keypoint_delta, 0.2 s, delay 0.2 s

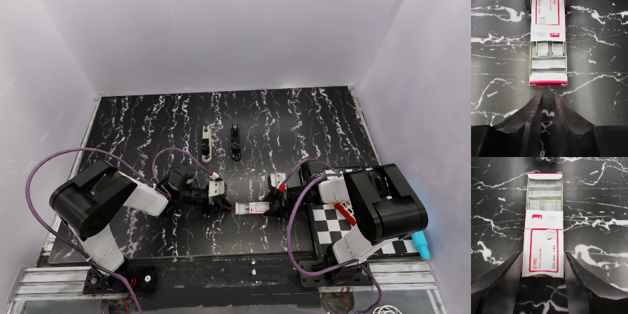R 80 815 338, -92 39 -1, -1 2 100, 40. L -41 812 337, 92 39 1, 1 -2 -100, 13. Camera 835, -2 84 55, 100 2 0

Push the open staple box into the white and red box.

R500500500500500506500500495 L508500500500500506500500497
